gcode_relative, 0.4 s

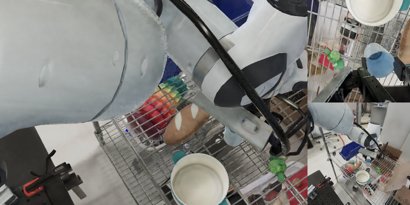R 703 20 151, 0 -1 -100, -35 94 -1, 48. Camera 388 -187 825, 25 43 -87, 87 -49 0

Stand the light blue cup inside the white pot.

G91 G1 X-46.6 Y-28.5 Z-12.8 A0.0 B0.0 C0.0 S8.3
